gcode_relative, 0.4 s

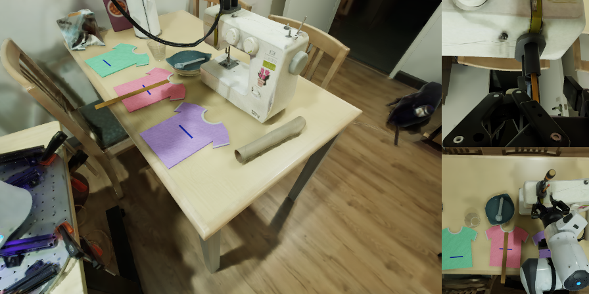R 716 227 375, 71 22 -66, -29 96 0, 46. Camera 351 -428 552, 32 53 -78, 86 -50 1

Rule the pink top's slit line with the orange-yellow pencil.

G91 G1 X12.2 Y3.9 Z-2.2 A0.0 B-0.2 C0.0 S46.1
